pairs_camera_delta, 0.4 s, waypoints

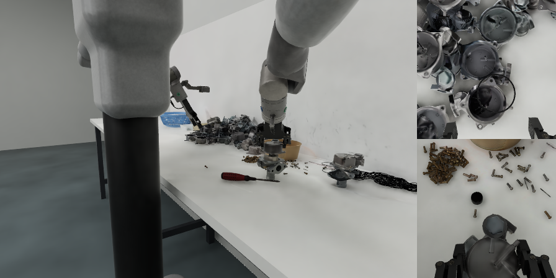R 188 13 738, 20 54 81, 96 5 -27, 54. L -53 -66 1199, 46 82 35, 36 18 -91, 72. Camera 259, 0 -98 -19

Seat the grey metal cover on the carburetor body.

R: position x=-2 y=+12 z=+2 rotation rx=-0.2 ry=-0.2 rz=+0.2 grip=-17 | L: rotation rx=+0.0 ry=+0.0 rz=+0.0
